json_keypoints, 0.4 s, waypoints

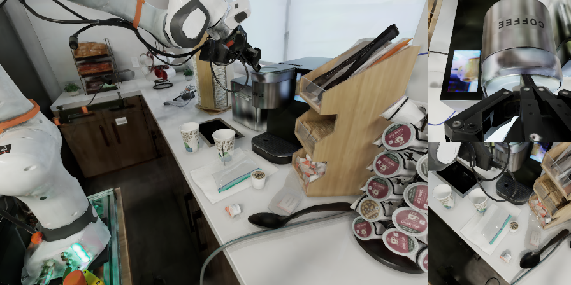R 657 58 341, 68 6 -73, -9 100 0, 0. Camera 225 -552 477, 33 81 -49, 90 -42 -9
{"arm": {"points": [575.2, 50.6, 429.0, 657.8, 48.3, 341.4, 655.9, 68.3, 341.4]}}

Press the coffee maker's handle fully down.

{"arm": {"points": [537.6, 34.9, 425.5, 620.9, 10.5, 336.8, 615.1, 73.5, 336.5]}}
